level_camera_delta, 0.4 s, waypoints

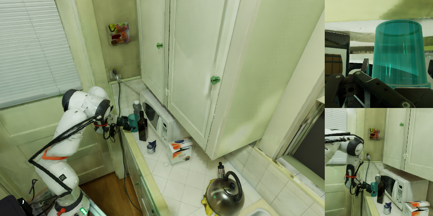R -220 951 1067, 84 47 26, -30 0 96, 88. Camera 1006, 0 59 81, 100 -1 0

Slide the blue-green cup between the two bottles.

R498499500501501499461
